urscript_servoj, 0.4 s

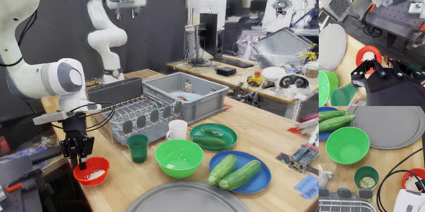R joints 14 19 6 -149 -35 138 22, 308 59 51, -22 -47 -85, -53 79 -30, 30. Camera 238 -529 493, 51 75 -42, 81 -58 -5
servoj([0.2456, 0.3324, 0.1125, -2.5922, -0.6195, 2.4124, 0.3866])
rq_move(162)

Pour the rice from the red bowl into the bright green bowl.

servoj([0.2429, 0.3383, 0.1075, -2.5946, -0.6270, 2.4312, 0.3908])
